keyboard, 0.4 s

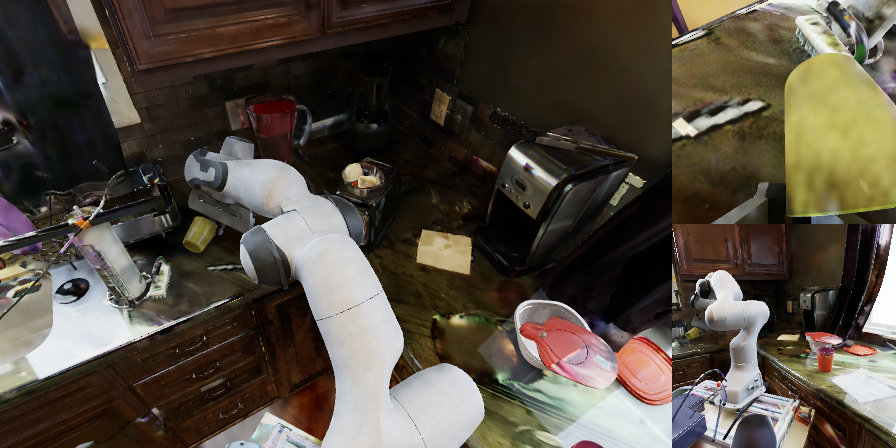R -350 778 758, -34 88 -34, -91 -21 36, 3. Camera 846, 0 70 71, 100 -1 0

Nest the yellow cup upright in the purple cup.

> d40 r66 s32 k1 e11 l10 x3
